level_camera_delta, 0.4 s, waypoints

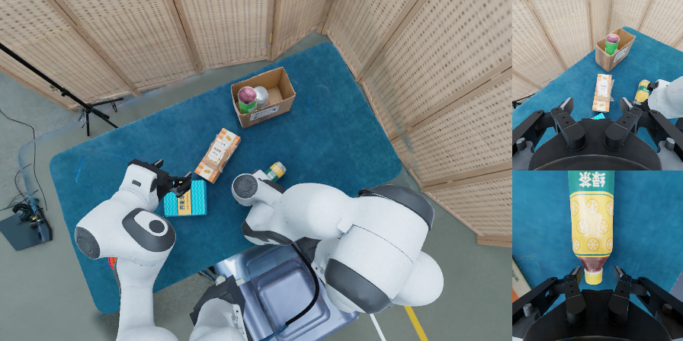R -26 1064 97, 0 100 -1, 66 -1 -75, 55. L -236 772 155, 25 77 59, 92 0 -39, 85. Camera 1101, 0 98 19, 100 0 0

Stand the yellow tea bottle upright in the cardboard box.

R493504503500500500455 L500500500500500500501
